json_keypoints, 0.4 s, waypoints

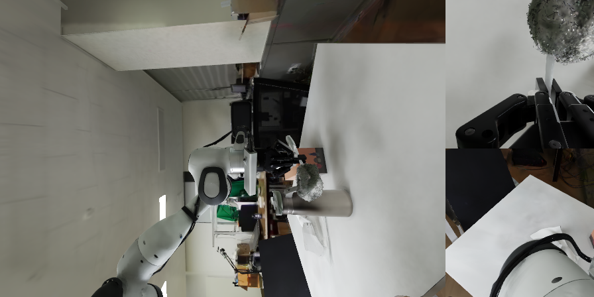R 540 -254 190, 0 0 -100, -14 99 0, 5. Camera 95 -612 385, 82 57 8, 5 7 -100
{"arm": {"points": [541.0, -253.5, 309.8, 542.3, -266.2, 189.8, 538.7, -241.1, 189.8]}}

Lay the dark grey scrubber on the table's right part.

{"arm": {"points": [541.7, -325.0, 186.1, 543.0, -335.2, 66.1, 540.1, -315.4, 66.1]}}
